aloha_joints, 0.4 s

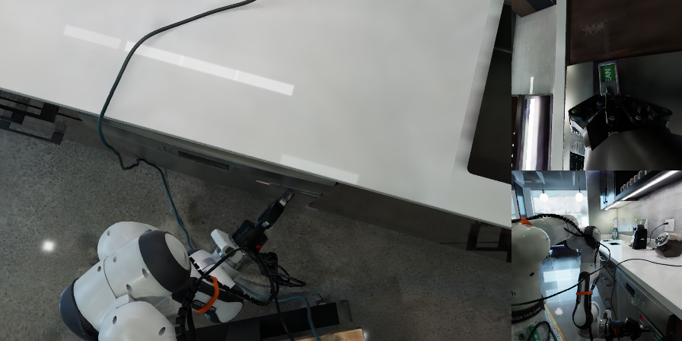R joints 26 78 -11 -120 -103 82 118, 436 -188 -185, 60 -77 22, 24 -9 -97, 0. Camera 327 -85 1074, 14 -3 -99, -17 -99 0
[0.446, 1.368, -0.186, -2.093, -1.791, 1.437, 2.053, 0.00]

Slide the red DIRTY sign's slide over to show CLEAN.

[0.471, 1.392, -0.167, -2.003, -1.768, 1.406, 1.967, 0.00]
